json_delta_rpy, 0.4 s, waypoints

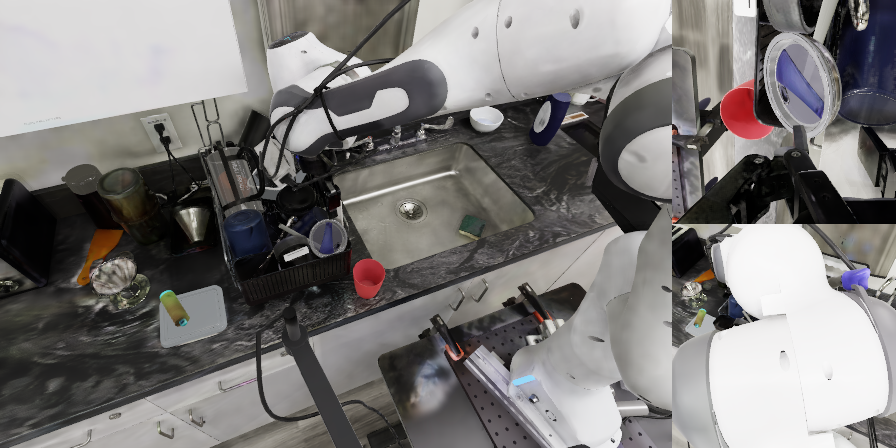R 440 328 228, -19 -10 -98, 98 7 -20, 39. Camera -45 490 810, 59 -22 -78, -35 -94 0

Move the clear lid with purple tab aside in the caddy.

{"arm": {"position": {"x": -3.5, "y": 3.0, "z": -27.5}, "rotation": {"roll": 2.0, "pitch": -0.6, "yaw": 1.6}}}
